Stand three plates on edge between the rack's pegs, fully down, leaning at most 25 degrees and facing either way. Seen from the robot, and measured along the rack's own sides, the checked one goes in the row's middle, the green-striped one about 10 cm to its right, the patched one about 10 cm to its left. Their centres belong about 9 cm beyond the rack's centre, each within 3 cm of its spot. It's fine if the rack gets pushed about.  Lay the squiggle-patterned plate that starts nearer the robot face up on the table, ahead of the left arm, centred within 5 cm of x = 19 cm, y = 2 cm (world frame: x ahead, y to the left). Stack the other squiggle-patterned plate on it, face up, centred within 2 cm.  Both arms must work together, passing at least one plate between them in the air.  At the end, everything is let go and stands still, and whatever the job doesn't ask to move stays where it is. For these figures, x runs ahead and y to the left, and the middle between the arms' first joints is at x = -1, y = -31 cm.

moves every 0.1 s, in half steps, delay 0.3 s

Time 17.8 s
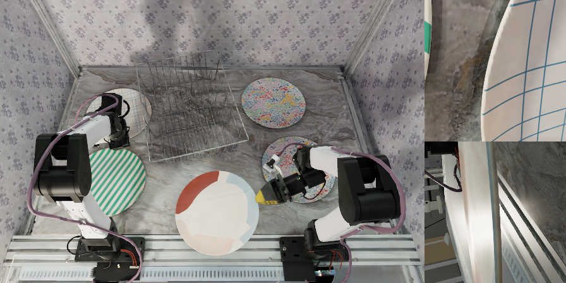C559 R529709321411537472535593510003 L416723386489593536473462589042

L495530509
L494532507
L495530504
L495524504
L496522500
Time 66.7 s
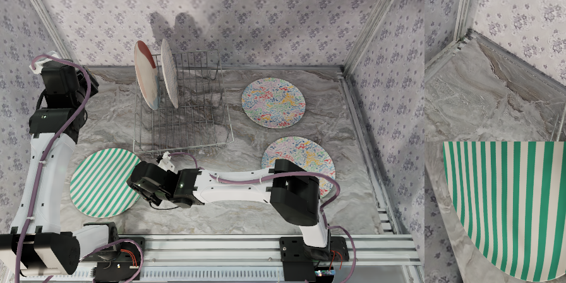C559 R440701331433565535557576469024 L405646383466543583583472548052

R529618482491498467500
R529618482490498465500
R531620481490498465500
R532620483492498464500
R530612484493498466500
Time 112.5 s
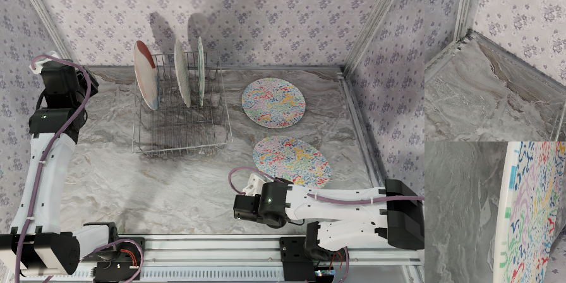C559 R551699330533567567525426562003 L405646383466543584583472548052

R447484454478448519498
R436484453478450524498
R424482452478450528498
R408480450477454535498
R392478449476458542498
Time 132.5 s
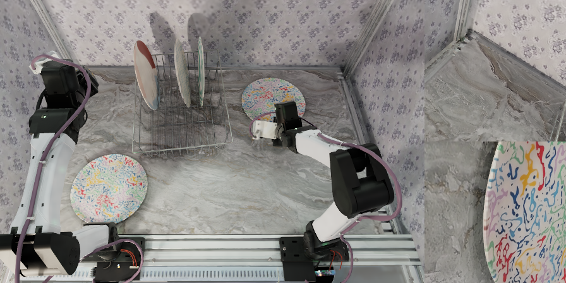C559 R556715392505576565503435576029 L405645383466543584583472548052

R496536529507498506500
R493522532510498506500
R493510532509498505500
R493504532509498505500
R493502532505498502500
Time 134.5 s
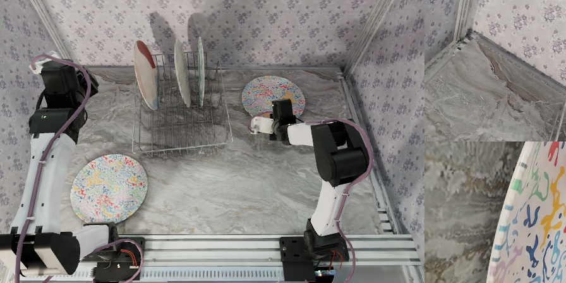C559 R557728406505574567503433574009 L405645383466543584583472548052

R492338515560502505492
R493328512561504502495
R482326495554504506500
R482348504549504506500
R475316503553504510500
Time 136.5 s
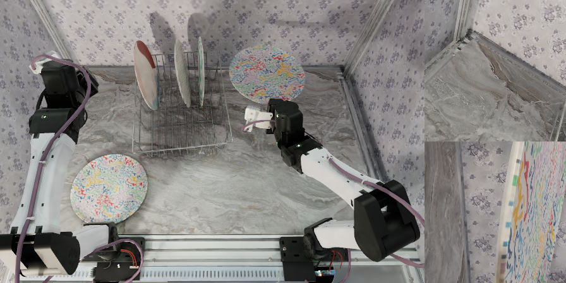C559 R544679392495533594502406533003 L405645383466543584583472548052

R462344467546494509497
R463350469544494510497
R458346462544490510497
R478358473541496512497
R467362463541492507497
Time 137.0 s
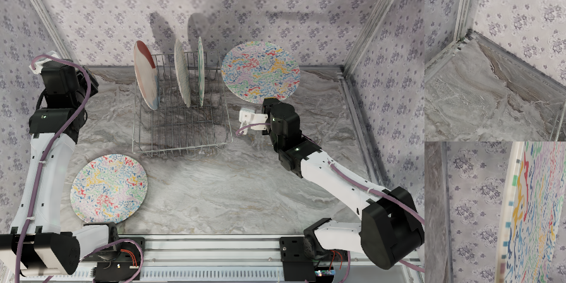C559 R539673389492529595498404529003 L405645383466543584583472548052

R450362451541486503497
R438364439540482501497
R434374436539480499497
R438384439538482500497
R441392441535482499497
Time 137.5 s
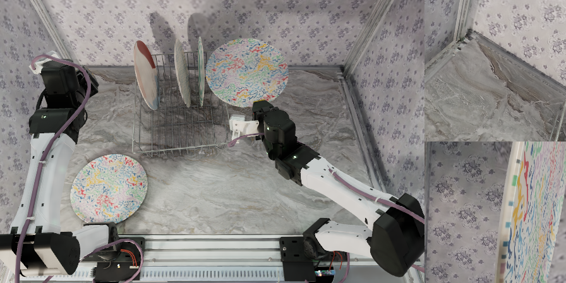C559 R528667381481524595486403521003 L405645383466543584583472548052

R440402444532484503497
R440410447529484504497
R439416449526484508497
R455416466523490511497
R451426470518492516497
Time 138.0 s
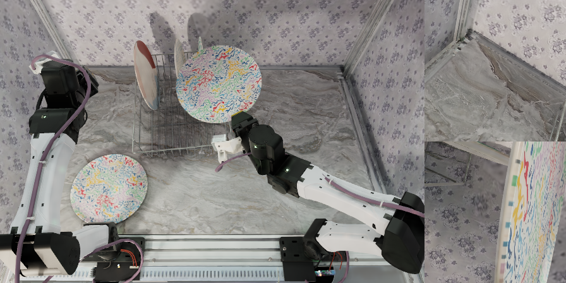C559 R512665369466521591468406510003 L405645383466543584583472548052

R441432473517490516497
R427434466515488517497
R439424473515490522497
R437420474512490525497
R433420476511492528497
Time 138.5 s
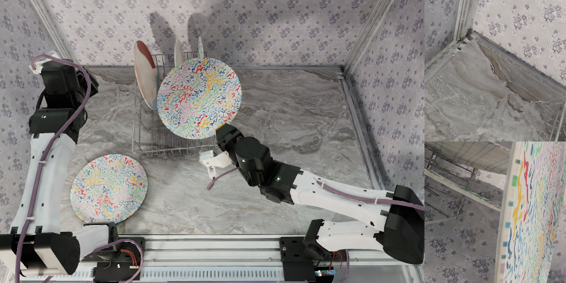C559 R501668361457524587458409504003 L405645383466543584583472548052

R417426470508488527497
R431428475509490529497
R432430477506490531497
R425428478505490533497
R407428471501486535497
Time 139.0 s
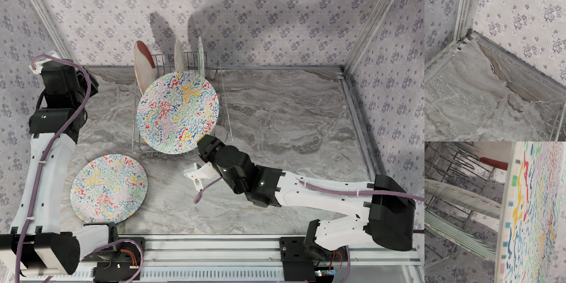C559 R489672355450528582453412502003 L405645383466543584583472548052

R419426474502486537497
R417426473501484535497
R411426476499484536497
R394426472497480537497
R410424474499482536497
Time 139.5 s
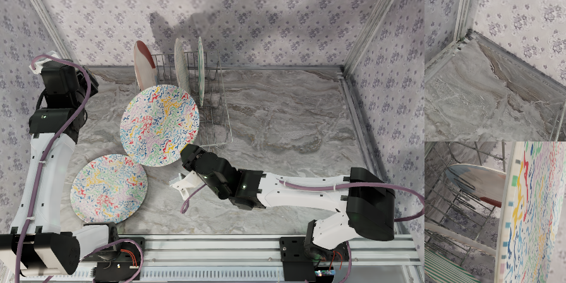C559 R477678350444534575449414500003 L405645383466543584583472548052

R407426475499480536497
R402422480499478536497
R385420481497472537497
R402416480499476536497
R401414482499472536497
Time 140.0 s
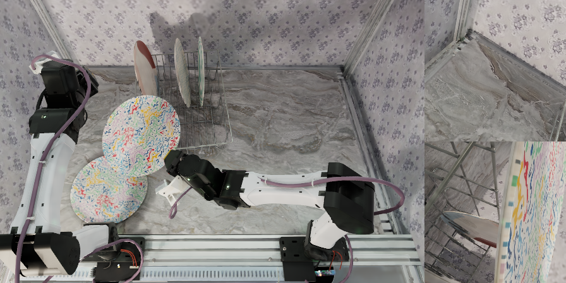C559 R464682346436538567448415499003 L405645383466543584583472548052

R397412487501468535497
R385412490501464535497
R380418490500458533497
R385422499499456531497
R404420503499462531497
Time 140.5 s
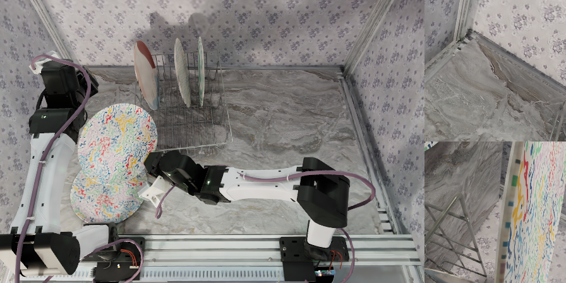C559 R448684344426540554450413497003 L405645383466543584583472548052

R414430496493466528497
R425438487488468526497
R428442483486470527497
R444438484489478527497
R456440486487486524497
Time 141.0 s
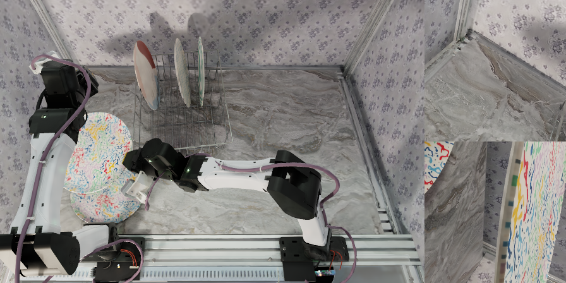C559 R433687345417542536453412494003 L405645383466543584583472548052

R463436487485492525497
R464430488486494527497
R464430490488496526497
R464430490490496525497
R463432491490496525497
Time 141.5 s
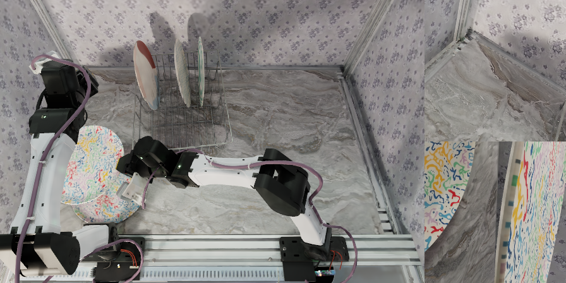C559 R427693342415548522451413499003 L405645383466543584583472548052

R464432490490496527497
R462432489490496527497
R464428490495496527497
R464422495498496528497
R466418494499496527497
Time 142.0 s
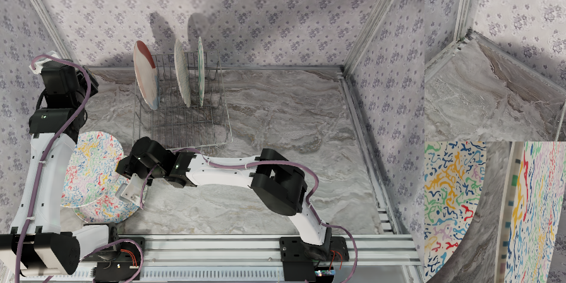C559 R427696340416551518449414506003 L405645383466543584583472548052

R464414495500496529497
R465414496502496528497
R465416496502496528497
R470422497502498528497
R479442497503498521497
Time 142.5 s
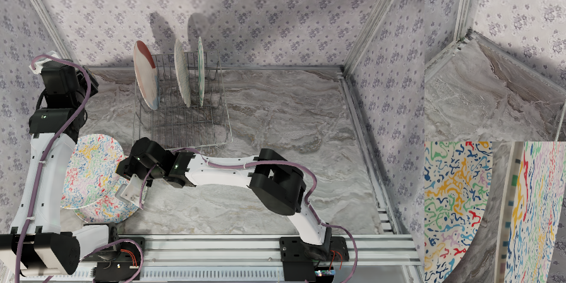C559 R426697340416552516448415508003 L405645383466543584583472548052

R486460498503498516497
R489468501503500512497
R492472502505500511497
R495476503503500507497
R499484503
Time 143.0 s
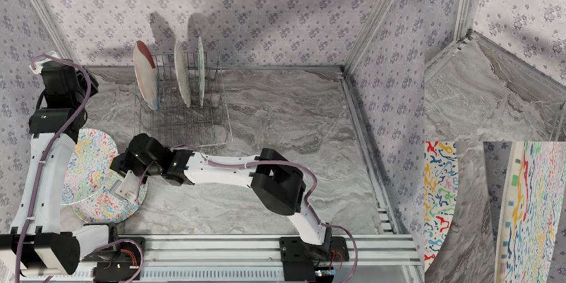C559 R423690340412545515456411508003 L405645383466543584583472548052

R501492502
R502494499
R502496499
R502496499
R503496501
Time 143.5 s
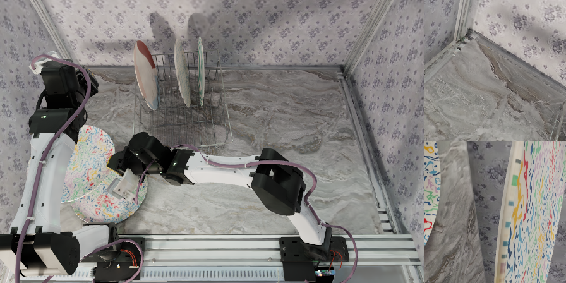C559 R422687340410542516459409507003 L405645383466543584583472548052

R503496501
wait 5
R506526495
R513556490
R513558490501500497497
R519580489
R518588487502502495497
R515576489
R524586486
R533592486502502495497
R531584490502502495497
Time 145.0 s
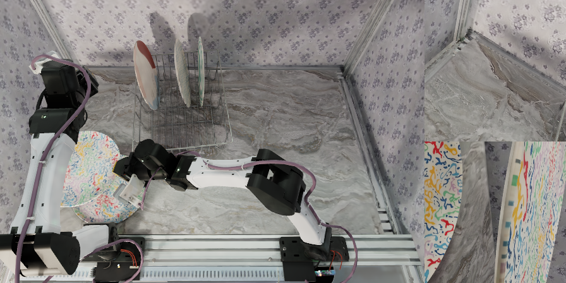C559 R425696339411542516459409507003 L405645383466543584583472548052

R540584490502502490497
R545580492503502492497
R553592491502502490497
R557602491499502485497
R544578495500502487497
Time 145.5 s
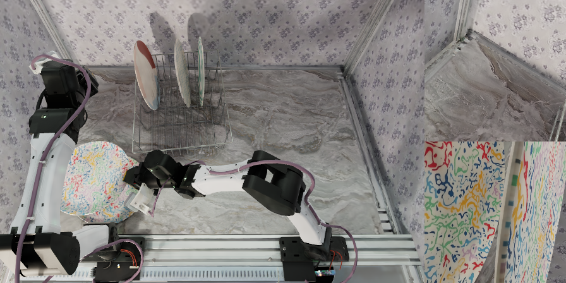C559 R429706337412544515457410508003 L405645383466543584583472548052

R538578496500502480497
R537592494497502475497
R537594494496502473497
R545614492492502460497
R554634488489502448497
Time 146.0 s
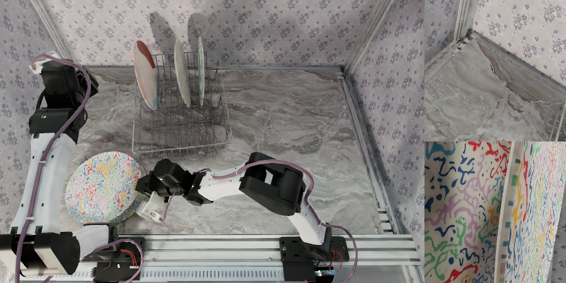C559 R436717335414549514451413508003 L405645383466543584583472548052

R552630489488504442514
R550624490486504438509
R553622491485504436521
R555618490487504435512
R565614487487504440512
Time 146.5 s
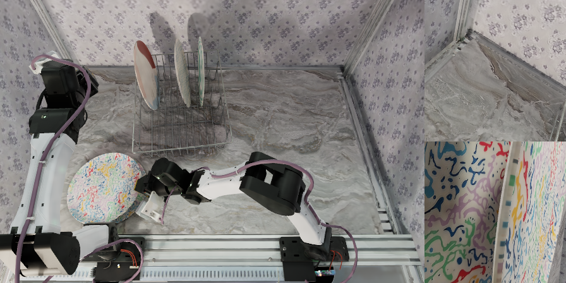C559 R436718335417554513446416509009 L405645383466543584583472548052

R576616484488504442500
R594616478489502448500
R602606476491502453500
R609570478495502465500
R615532477496502478500
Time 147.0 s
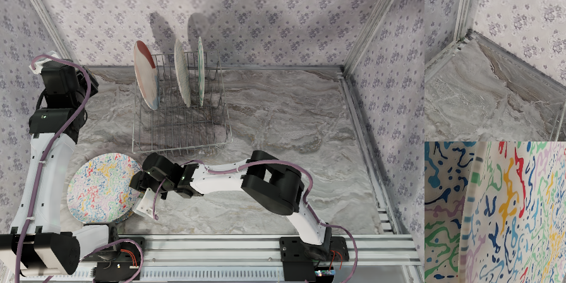C559 R436718336424564513437423511030 L405645383466543584583472548052

R603486480498502481513
R587460483498502481513
R581460488495502476520
R591480486490502465513
R584526487488502459507
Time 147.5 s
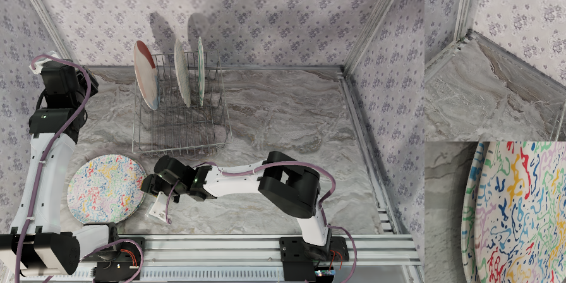C559 R446713332425565513436424510039 L405645383466543584583472548052

R572560488487502458500
R565590487485502458500
R558600488485502458500
R555594490487502462500
R553592491487502462500
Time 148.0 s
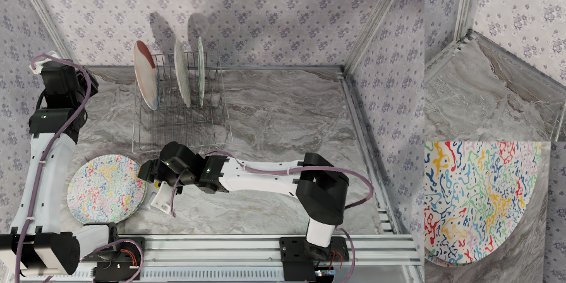C559 R450694332422561515439421508055 L405645383466543584583472548052

R551586491488502466500
R546580489489500468500
R537572489492500473500
R528558489492500479500
R519540493495500485500
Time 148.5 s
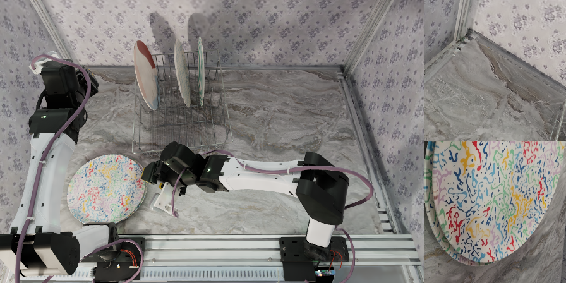C559 R453698332426566514434425511055 L405645383466543584583472548052

R510520498498500492500
R502504499
hold
R498496501
R498496501
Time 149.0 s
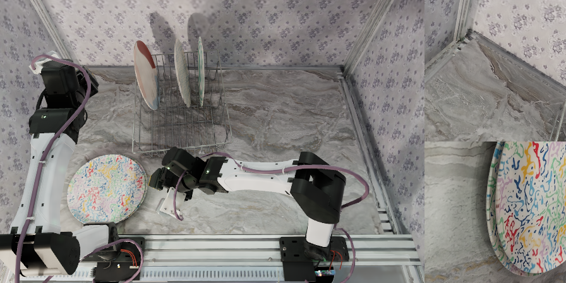C559 R457706330434575511427433513055 L405645383466543584583472548052

R498496501
R498496501
hold
R498496501
R498496501
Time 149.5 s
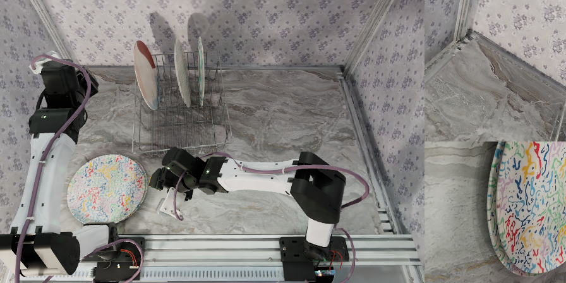C559 R457706330434575511426433513055 L405645383466543584583472548052

R498496501
R498496501
R498496501
hold
R498496501
